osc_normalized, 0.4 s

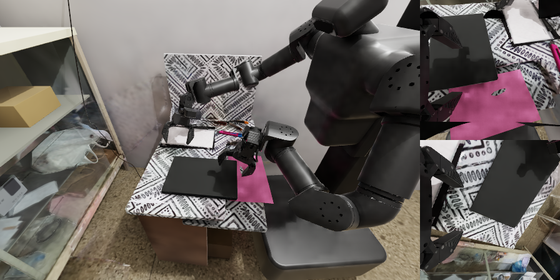R 601 -167 125, 22 41 -89, 91 24 34, 108. L 338 4 113, 31 -20 -93, -88 30 -36, 108. Camera 457 555 734, -4 -78 -62, -100 5 0

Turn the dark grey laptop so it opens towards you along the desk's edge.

[-0.027, 0.033, -0.083, -0.431, 0.066, 0.137, -1.00, 0.000, 0.000, 0.000, 0.000, 0.000, 0.000, -1.00]
